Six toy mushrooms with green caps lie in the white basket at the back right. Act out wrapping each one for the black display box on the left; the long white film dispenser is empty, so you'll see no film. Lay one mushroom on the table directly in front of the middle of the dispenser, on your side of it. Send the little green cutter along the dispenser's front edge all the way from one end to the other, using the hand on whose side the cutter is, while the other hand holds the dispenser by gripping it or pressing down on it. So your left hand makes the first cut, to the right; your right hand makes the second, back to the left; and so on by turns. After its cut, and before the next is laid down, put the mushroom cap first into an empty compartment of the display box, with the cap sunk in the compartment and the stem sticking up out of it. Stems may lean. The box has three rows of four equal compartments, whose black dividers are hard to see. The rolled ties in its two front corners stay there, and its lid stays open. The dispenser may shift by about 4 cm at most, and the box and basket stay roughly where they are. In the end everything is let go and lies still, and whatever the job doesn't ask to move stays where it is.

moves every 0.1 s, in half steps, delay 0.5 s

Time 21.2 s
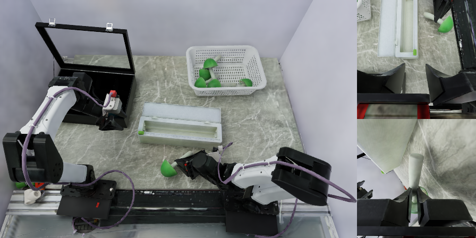C561 R507729327446560559527579445009 L459693352583556497490509401049

R500504498
R500504498
R502506498
R502506498
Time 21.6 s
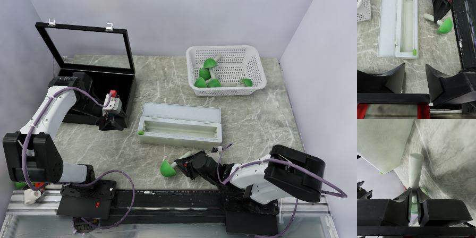C561 R507730327446559560526579445009 L459693352583556497490509401049

R502504498
hold
hold
hold
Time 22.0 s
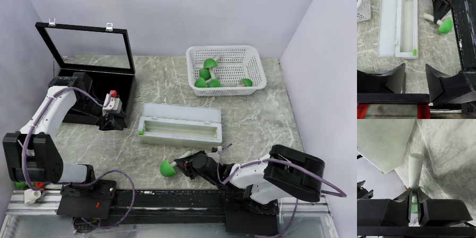C561 R506729327445558560525580445009 L459693352583556497490509401049

R500498500500500500533 L509494505498498500500
R500498498500500500533 L517488507498494500500
R500498498500500500525 L524486512500494500500
R500496500 L529484518504494499500
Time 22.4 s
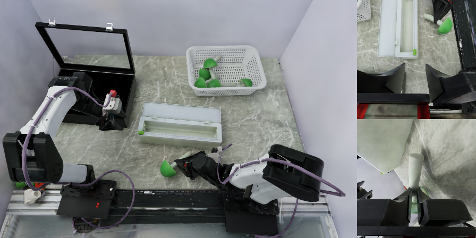C561 R507730327446559560526580445009 L459693352583556497490509401049

R526496486498500486500 L530488522506494499500
R552494470496500474500 L532496523508494501500
R557496465496500472500 L526500522508496501500
R558490456495490470500 L525510520508496501500
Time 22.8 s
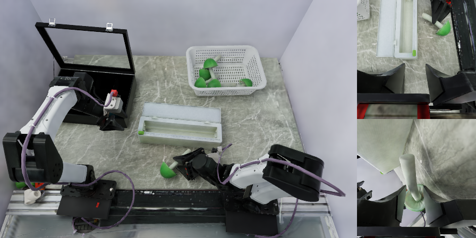C561 R507730327445559560526580445041 L460693352583556496490507401049

R557492450495484466500 L527518520508496501500
R543466465498474476500 L529526516506496501500
R521436480504466487500 L527526516508498501500
R511448492502468489500 L519516519508496501500
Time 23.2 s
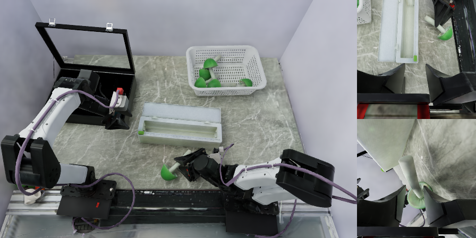C561 R508726324445559560527580446041 L465692352583555496491507401049

R518460511502462486500 L515516520510496500500
R522464523502452486500 L513518518510498500500
R523464529502454488500 L512520514508498501500
R519456527505446491500 L510518515508498501500
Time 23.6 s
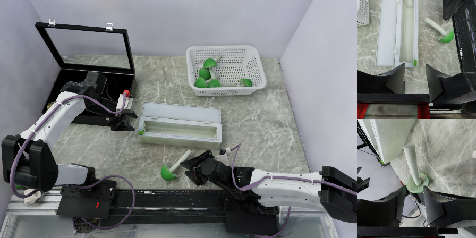C561 R514720319444560557534579449041 L469695352583555496491506401049

R515458520505438491500 L508518515508498501500
R520458523505438491500 L506520513508500501500
R529454530507442493500 L504520514508500501500
R531454528505440493500 L504520514508500501500
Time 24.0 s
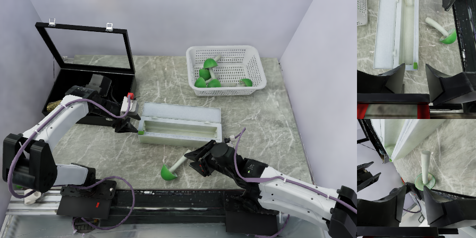C561 R519712326442560554540579454041 L472698352583555496491507401049

R530454524505444495500 L504520514506500501500
R535458531503448495500 L504522512506500501500
R539462530503450495500 L502522514506500501500
R539464530501456496500 L502524512
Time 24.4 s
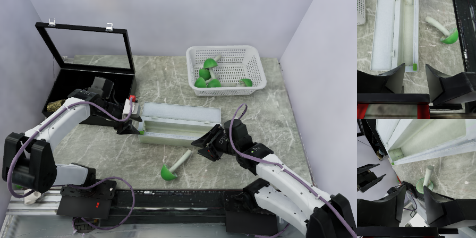C561 R525708335439565545552576461041 L473701352583555496491507401049

R542462536501458496500 L502524514
R542464536502458498500 L502524514
R540466536502462498500 L502524514
R539474540502466500500 L502524514
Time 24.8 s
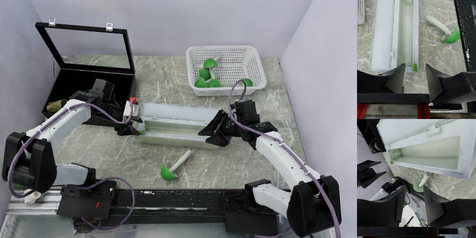C561 R532704344435568535562573472041 L473703352583555496490508401049

R535480543502468500500 L502524514
R525482530503474504500 L502520514
R519496527503482506500 L502520512504498501500
R509506519501488508500 L502522512
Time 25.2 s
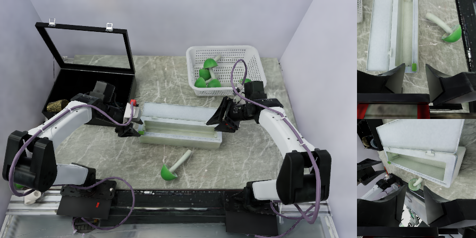C561 R541700354436572526570569483041 L473706352583555496490508401049

R503518516500492510500 L502524510
R498524512500496510500 L502522510503500504500
R495516509502496512500 L502518512
R492516501502496512500 L502516512
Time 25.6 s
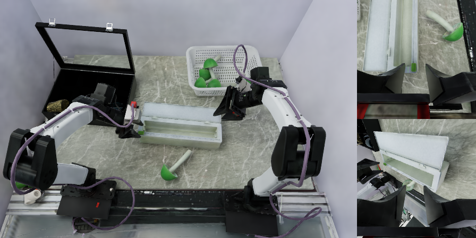C561 R548700363437575521575566492041 L473708352583555496490508401049

R493518495498496511500 L500516512
R493520493496496511500 L500516512
R493518493496496511500 L500516510
R493516493496496511500 L500516510
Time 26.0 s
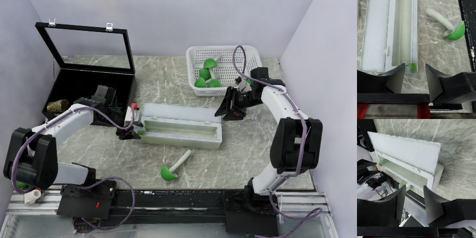C561 R549705366437575519576565493041 L473711351583555496491507401049

R493516491496496511500 L502516510
R493516491496496511500 L500516510
R492516489496496511500 L500516510
R493510491496496511500 L502514512
